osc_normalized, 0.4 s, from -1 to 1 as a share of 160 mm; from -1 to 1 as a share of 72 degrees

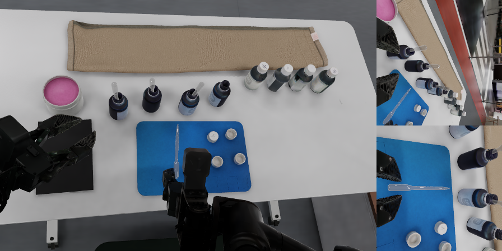R 344 66 48, 61 -6 -79, -9 -100 0, 23. L 405 277 192, 62 -63 -47, -71 -71 0, 35. Camera 147 209 855, 36 -20 -91, -8 -98 18

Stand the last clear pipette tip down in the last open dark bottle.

[0.065, -0.004, -0.161, 0.000, 0.000, -0.007, 0.51, 0.000, 0.000, 0.000, 0.000, 0.000, 0.000, 0.24]
